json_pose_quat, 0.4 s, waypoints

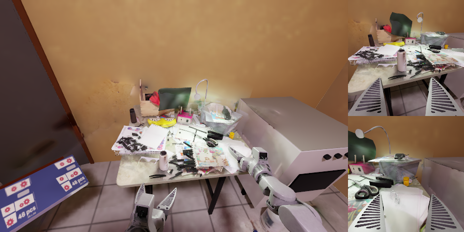R 620 -343 60, 95 -4 -31, -4 -100 0, 119. L 350 89 100, 90 -12 -42, -13 -99 0, 119. Base. Camera 49 31 648, 83 1 -55, 3 -100 2
{"right": {"position": [0.620, -0.343, 0.060], "rotation": [0.012, 0.808, -0.015, 0.588], "gripper": 0.119}, "left": {"position": [0.350, 0.089, 0.100], "rotation": [0.036, 0.842, -0.053, 0.536], "gripper": 0.119}, "base": [0.000, 0.000, 0.000]}

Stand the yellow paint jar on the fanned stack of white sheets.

{"left": {"rotation": [0.035, 0.842, -0.053, 0.536]}, "base": [0.020, 0.004, -0.004]}
